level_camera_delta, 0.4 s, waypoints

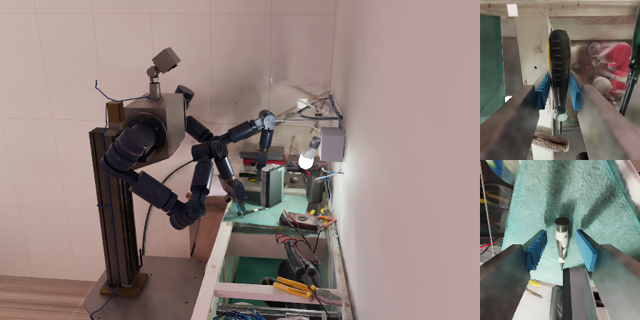R 9 820 1631, 33 94 12, -42 4 91, 37. L 88 823 1957, -17 99 -3, 10 5 99, 22. Camera 845, 0 34 94, 100 0 0

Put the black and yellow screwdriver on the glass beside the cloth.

R500501500500500500492 L500501500500500500478
